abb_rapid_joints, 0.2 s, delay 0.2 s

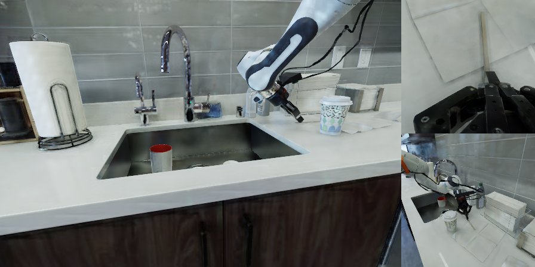R joints 6 45 -11 -79 -32 101 -51, 628 -184 18, -36 -61 -70, -86 51 0, 0. Camera 123 531 231, 85 -43 -32, -46 -89 -4
MoveAbsJ [5.9,45.5,-11.1,-79.5,-31.8,100.7,-50.6], vmax, fine, tool0;
g_MoveTo 0.0;

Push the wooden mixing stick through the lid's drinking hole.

MoveAbsJ [6.2,44.0,-10.6,-77.2,-31.3,96.7,-52.2], vmax, fine, tool0;
g_MoveTo 20.0;
